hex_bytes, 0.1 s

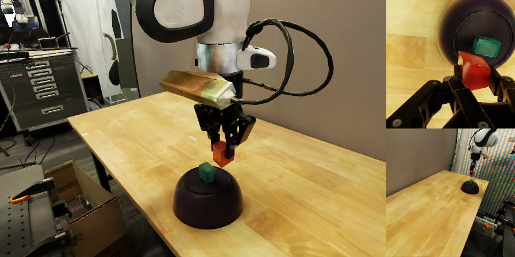R 46 262 443, 0 100 3, -68 -2 73, 32. Camera 409, -3 43 90, 100 6 0

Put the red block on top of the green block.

806817801800800800FF9
